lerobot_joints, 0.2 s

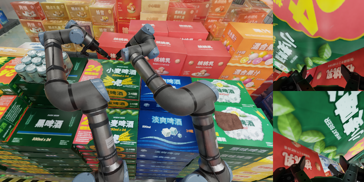R joints -63 -130 -47 -64 117 170, 774 140 1266, 17 60 -78, -73 61 31, 85. L joints -69 -131 -36 -112 52 -105, 783 234 1263, 10 -62 -78, 79 52 -31, 85. Camera -88 29 1857, 67 -1 -74, 1 -100 2
{"right_j1.pos": -62.7, "right_j2.pos": -129.9, "right_j3.pos": -47.3, "right_j4.pos": -63.7, "right_j5.pos": 117.0, "right_j6.pos": 170.1, "right_grip.pos": 97, "left_j1.pos": -68.8, "left_j2.pos": -131.2, "left_j3.pos": -36.0, "left_j4.pos": -112.3, "left_j5.pos": 52.1, "left_j6.pos": -104.8, "left_grip.pos": 97}

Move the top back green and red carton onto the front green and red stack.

{"right_j1.pos": -62.7, "right_j2.pos": -130.2, "right_j3.pos": -48.5, "right_j4.pos": -62.5, "right_j5.pos": 117.1, "right_j6.pos": 170.0, "right_grip.pos": 96, "left_j1.pos": -68.8, "left_j2.pos": -130.9, "left_j3.pos": -37.6, "left_j4.pos": -110.9, "left_j5.pos": 52.1, "left_j6.pos": -104.9, "left_grip.pos": 97}
